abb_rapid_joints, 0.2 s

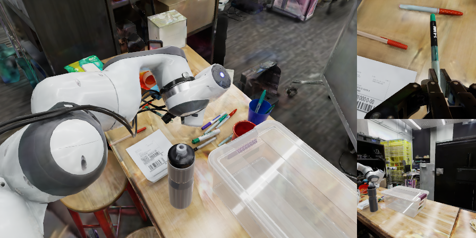R joints -99 -54 126 -90 86 112 69, 490 563 74, -18 55 -82, 95 31 -1, 11. Camera 159 -11 772, 38 57 -73, 83 -55 0
MoveAbsJ [-99.2,-54.3,125.7,-89.6,85.9,111.8,69.2], vmax, fine, tool0;
g_MoveTo 11.3;

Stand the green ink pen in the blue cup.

MoveAbsJ [-99.4,-54.3,125.7,-89.5,86.0,112.0,69.2], vmax, fine, tool0;
g_MoveTo 0.0;
